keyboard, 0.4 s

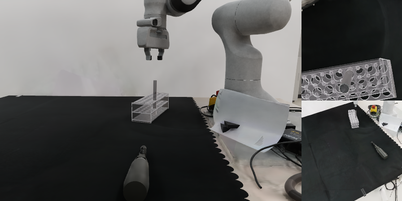R 15 26 959, -1 100 -3, -50 -3 -87, 77. Camera 272, 0 21 98, 100 0 0

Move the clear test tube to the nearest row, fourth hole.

> a1 f2
